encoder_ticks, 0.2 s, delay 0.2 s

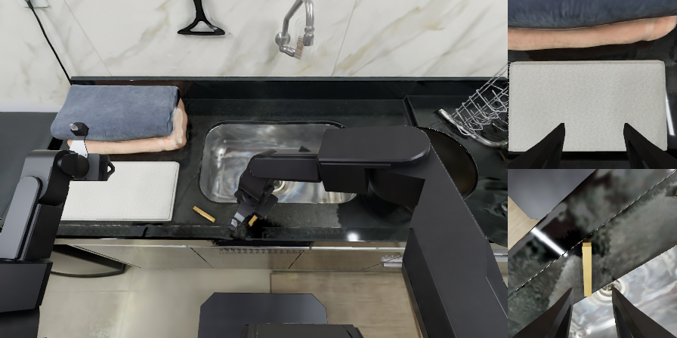R joints -76 2 111 -73 -36 58 39, 385 42 215, 0 1 -100, 59 81 1, 39. L joints 20 -51 -8 88 51 4 -77, 454 468 315, 42 1 -91, 1 -100 0, 59. Camera 132 35 931, 47 2 -88, 2 -100 -1
1178,2075,3309,1217,1636,2705,2489,39,2272,1469,1952,3053,2632,2092,1166,59

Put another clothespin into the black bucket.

1186,2076,3310,1223,1638,2705,2489,40,2272,1469,1952,3053,2632,2092,1166,59
